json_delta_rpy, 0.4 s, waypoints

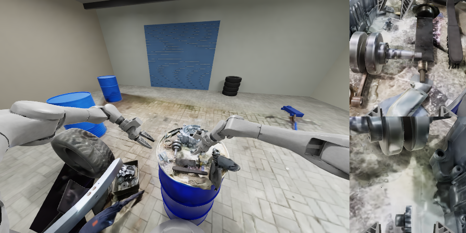R 577 -125 54, 34 32 -88, 88 -43 18, 50. L 559 188 144, -6 -69 -72, -100 9 0, 54. Base. Camera 52 23 669, 86 0 -51, 0 -100 0

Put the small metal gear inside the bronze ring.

{"right": {"position": {"x": 10.4, "y": 15.3, "z": -21.4}, "rotation": {"roll": 0.2, "pitch": 0.4, "yaw": 1.0}, "grip": 0.41}, "left": {"position": {"x": 0.1, "y": 0.2, "z": 0.0}, "grip": 0.47}}
